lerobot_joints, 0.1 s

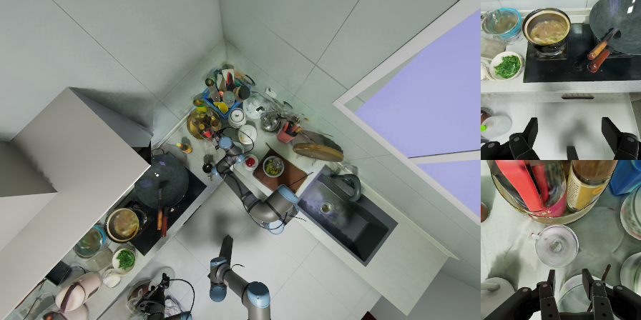R joints -95 -117 -87 -54 90 8, 696 -492 148, 25 -3 -97, -22 -98 -2, 42. L joints -46 -53 -110 -85 73 40, 370 358 413, 48 2 -88, 0 -100 -2, 87. Camera 418 -394 1453, 7 -7 -100, -74 -67 0
{"right_j1.pos": -94.7, "right_j2.pos": -116.6, "right_j3.pos": -86.6, "right_j4.pos": -53.8, "right_j5.pos": 90.3, "right_j6.pos": 7.8, "right_grip.pos": 48, "left_j1.pos": -45.9, "left_j2.pos": -53.3, "left_j3.pos": -109.9, "left_j4.pos": -85.3, "left_j5.pos": 72.9, "left_j6.pos": 40.4, "left_grip.pos": 99}

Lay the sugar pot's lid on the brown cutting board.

{"right_j1.pos": -93.9, "right_j2.pos": -118.2, "right_j3.pos": -85.8, "right_j4.pos": -50.0, "right_j5.pos": 91.9, "right_j6.pos": -2.9, "right_grip.pos": 48, "left_j1.pos": -45.9, "left_j2.pos": -53.3, "left_j3.pos": -109.9, "left_j4.pos": -85.3, "left_j5.pos": 72.9, "left_j6.pos": 40.4, "left_grip.pos": 100}
